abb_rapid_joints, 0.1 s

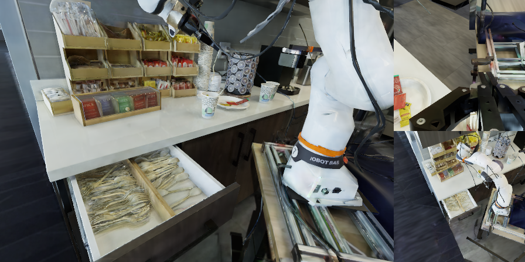R joints 1 28 -36 -84 -22 61 -44, 340 -332 319, -87 -5 -49, -4 100 -2, 5. Camera 301 515 361, 9 -89 -46, -98 -15 9
MoveAbsJ [1.2,27.9,-36.4,-84.4,-22.4,61.3,-43.7], vmax, fine, tool0;
g_MoveTo 5.3;

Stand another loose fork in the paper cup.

MoveAbsJ [-0.6,30.6,-36.3,-81.2,-22.1,60.5,-46.7], vmax, fine, tool0;
g_MoveTo 0.1;
